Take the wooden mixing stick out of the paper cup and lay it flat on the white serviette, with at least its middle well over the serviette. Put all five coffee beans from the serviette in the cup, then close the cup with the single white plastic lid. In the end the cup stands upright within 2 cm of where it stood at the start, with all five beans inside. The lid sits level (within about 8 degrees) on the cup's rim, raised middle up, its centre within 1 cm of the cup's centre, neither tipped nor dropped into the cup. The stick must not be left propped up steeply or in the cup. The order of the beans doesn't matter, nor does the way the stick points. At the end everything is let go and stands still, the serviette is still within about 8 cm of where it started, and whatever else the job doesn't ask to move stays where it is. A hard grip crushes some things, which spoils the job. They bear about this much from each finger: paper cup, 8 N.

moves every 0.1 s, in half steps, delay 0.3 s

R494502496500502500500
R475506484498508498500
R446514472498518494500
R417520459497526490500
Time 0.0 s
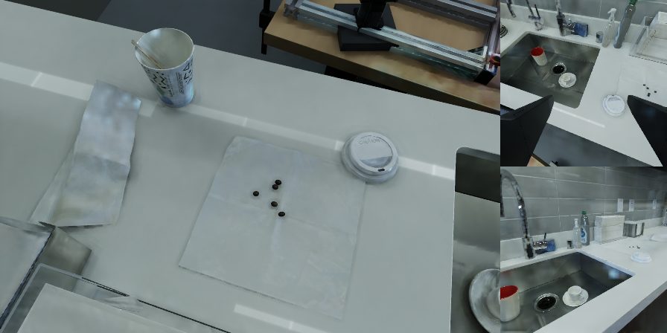C562 R581560343505565424400501495086

R389526457495532488500
R363534457493538487500
R338540467491542485500
R319546484489546485500
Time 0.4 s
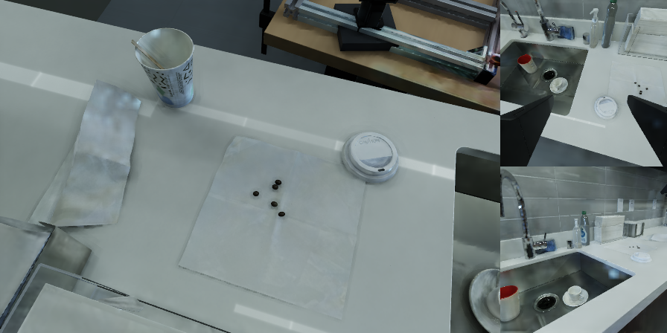C562 R569563337497564423400506508086

R305548505487548487500
R297550530485548489500
R299550554485548489500
R310552575485546489500
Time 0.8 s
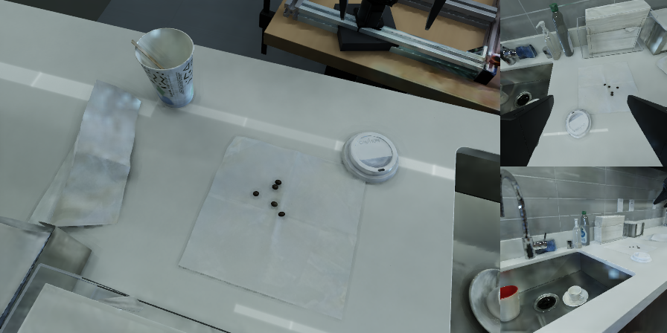C562 R535572331480559422408516537086

R326550591487542491500
R348548598487538493500
R374540600488534497500
R403532591490528497500
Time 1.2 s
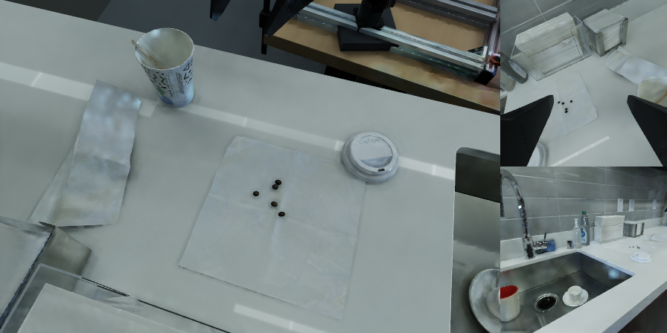C562 R495582344459554427427528562086

R432524569492520497500
R463514541494512498500
R487508515
R498502504
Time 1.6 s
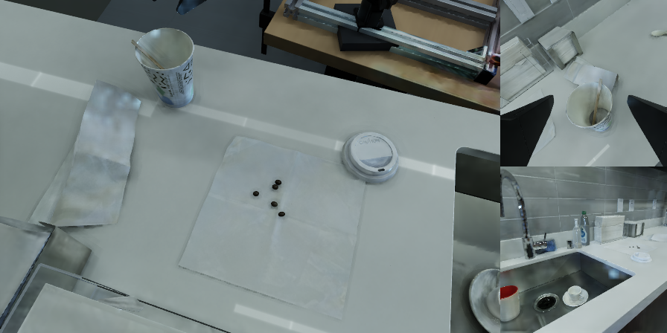C562 R473589361445550433442534574086

hold
hold
hold
R494502494500500500464
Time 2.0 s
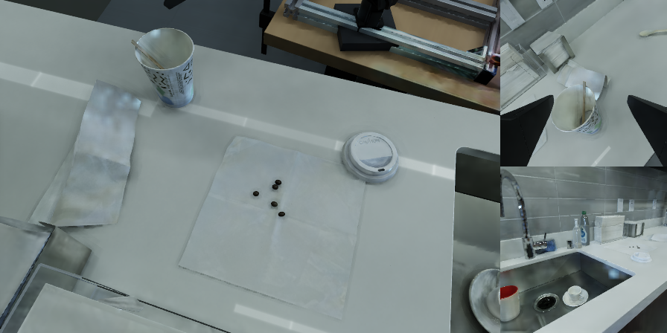C562 R468591366442549435446537576086

R491506485500500500464
R489510483500500500494
R489510483500500500515
R487510483
R487510483500502500487
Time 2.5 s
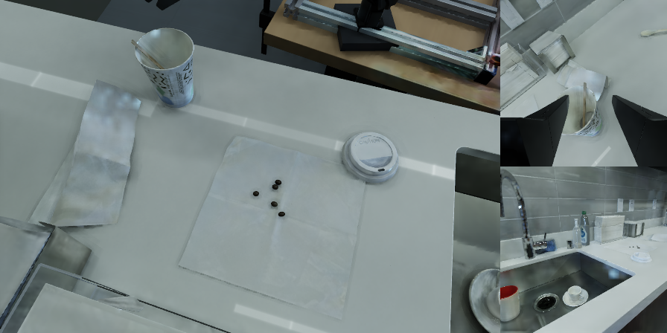C562 R467592364442549435446537576051

R489508483500502500478
R487508483498500500490
R487508483498500500488
R489510483500500500491
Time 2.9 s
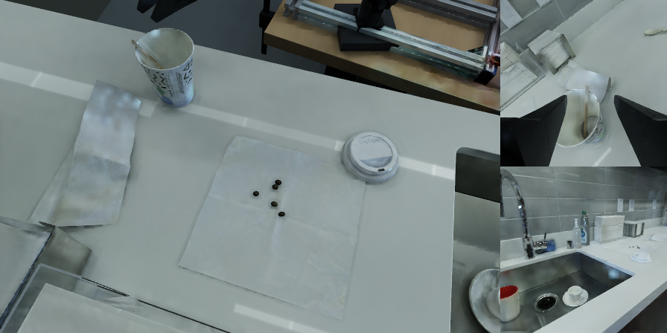C562 R465594361442549435446537576051

R491508483500500500491
R489510487
R489506489500500500490
R489508489
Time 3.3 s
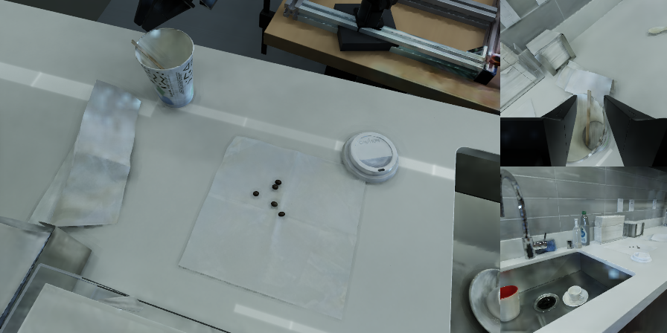C562 R463596358442549435446537576032

R489508489
R487508487
R491506489
R492504493
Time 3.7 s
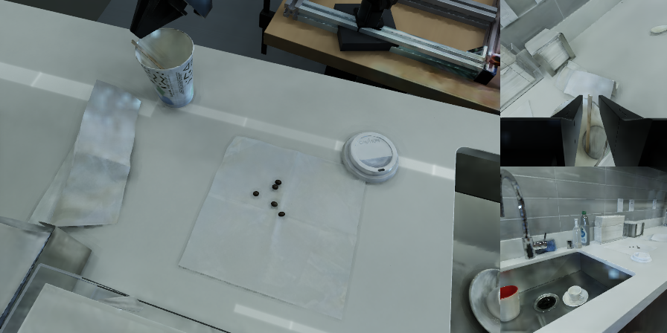C562 R461598355442549435446537576020

R496504496500500500478
R498502498500500500478
R500500498498500500492
hold
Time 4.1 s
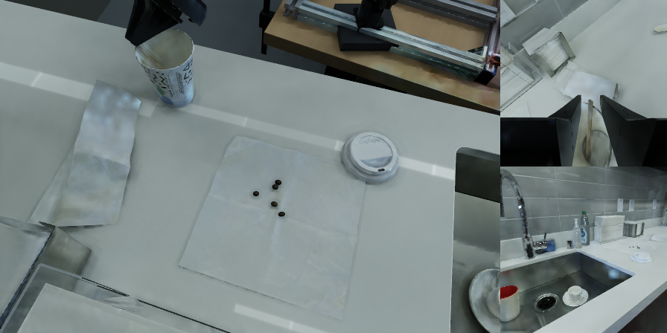C562 R459599354443549435446537576015

hold
hold
hold
hold
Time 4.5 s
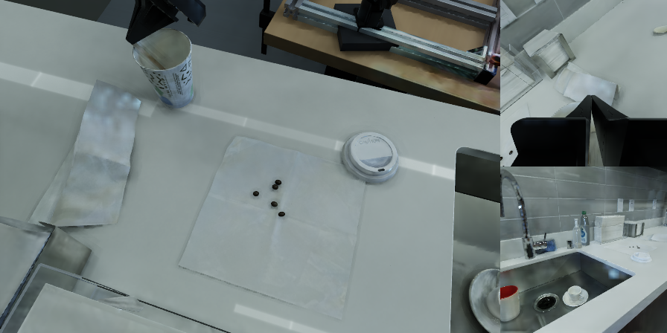C562 R459599353442549435446537575000

R500490502
R500480500
R498472502
R498468502500500504500
R498466502
R498470502
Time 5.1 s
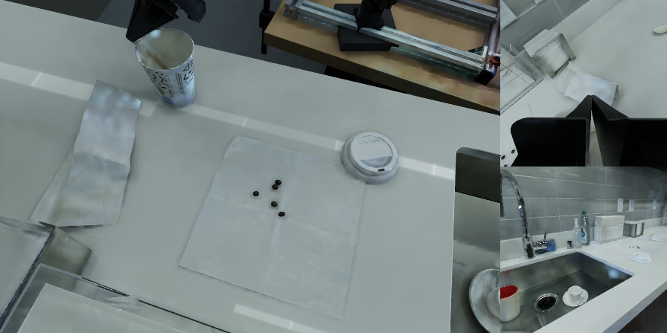C562 R459597353443549435446538576000

R498470502
R498470500498500502500
R498466502
R498470502
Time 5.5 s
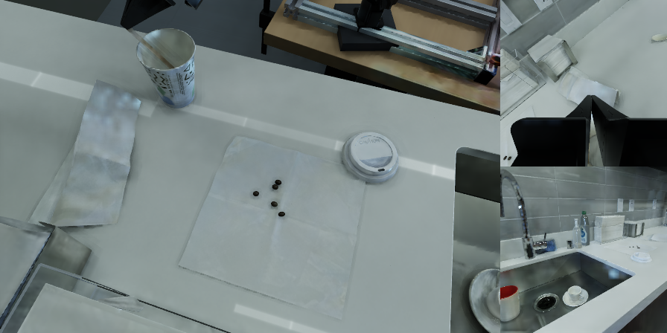C562 R459592354442549435446537576000

R500470502
R498470502498500502500
R498468500
R500470500
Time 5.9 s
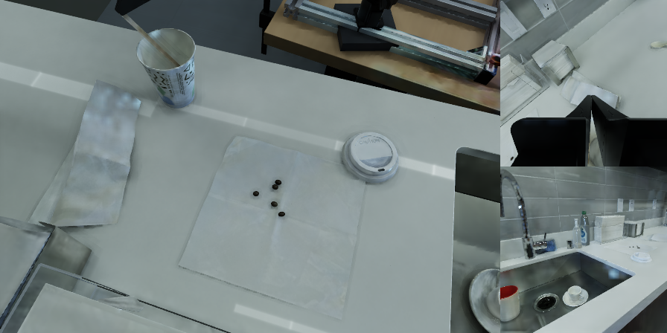C562 R459587354442548434446537575000

R500472502500500502500
R498470502
R498468502498500504500
R500472502
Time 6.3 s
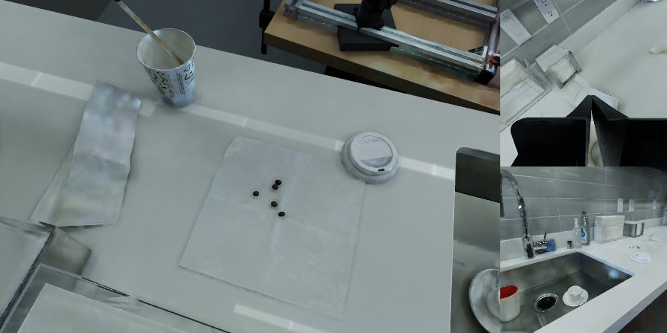C562 R458581354441547434445537575000

R504474498
R510470495
R508478495
R508478495
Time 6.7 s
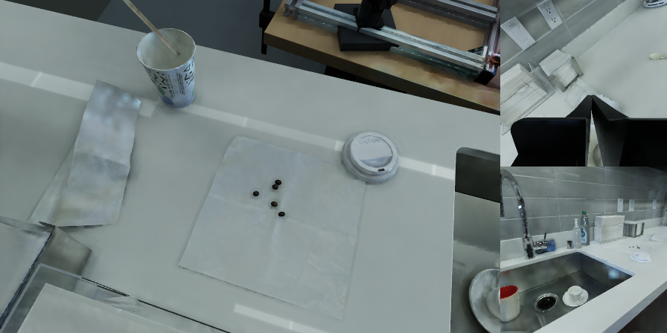C562 R458576354441546434445537575000

R511474493
R508478497
R504488498
hold
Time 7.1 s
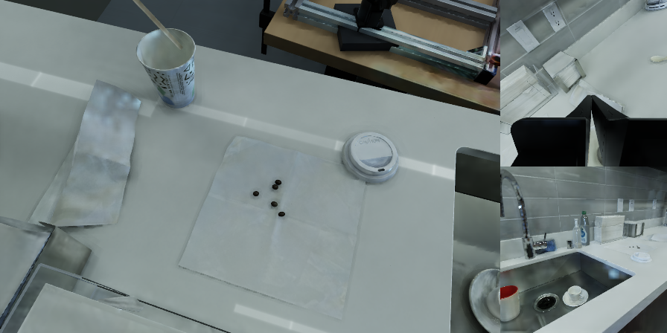C562 R460571353441546433445537574000

hold
hold
R502500498498502500500
R505508488496502494500
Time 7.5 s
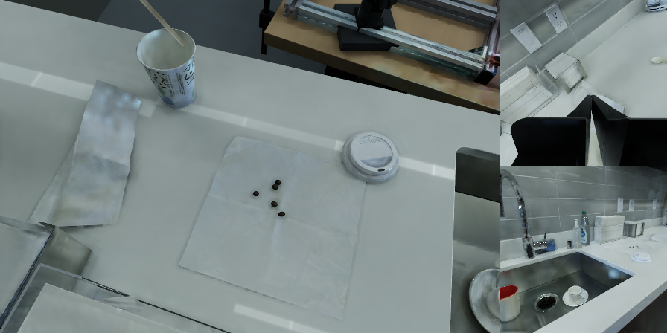C562 R461570353441545433445537575000

R514518479493504487500
R522530470492506479500
R531542460490508471500
R538548455489510465500
R544558449489514461500
